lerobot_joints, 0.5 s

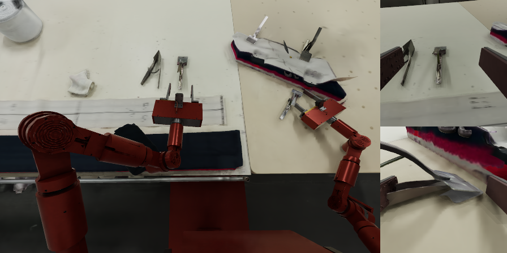R joints 122 -73 -64 -57 68 62 -78, 621 -407 9, 83 48 -29, 50 -86 0, 93. L joints -28 88 51 -119 -24 79 -142, 564 175 175, 95 -3 -31, -5 -100 -6, 80. Camera 234 136 716, 30 0 -95, 1 -100 0
{"right_j1.pos": 122.1, "right_j2.pos": -73.3, "right_j3.pos": -63.9, "right_j4.pos": -57.1, "right_j5.pos": 68.2, "right_j6.pos": 62.4, "right_j7.pos": -77.5, "right_grip.pos": 99, "left_j1.pos": -27.8, "left_j2.pos": 88.4, "left_j3.pos": 51.3, "left_j4.pos": -119.4, "left_j5.pos": -23.8, "left_j6.pos": 79.3, "left_j7.pos": -141.7, "left_grip.pos": 85}

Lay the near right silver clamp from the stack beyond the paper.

{"right_j1.pos": 121.6, "right_j2.pos": -73.5, "right_j3.pos": -63.9, "right_j4.pos": -57.8, "right_j5.pos": 68.2, "right_j6.pos": 62.3, "right_j7.pos": -77.2, "right_grip.pos": 100, "left_j1.pos": -27.7, "left_j2.pos": 88.1, "left_j3.pos": 51.7, "left_j4.pos": -119.1, "left_j5.pos": -23.7, "left_j6.pos": 79.3, "left_j7.pos": -141.7, "left_grip.pos": 85}
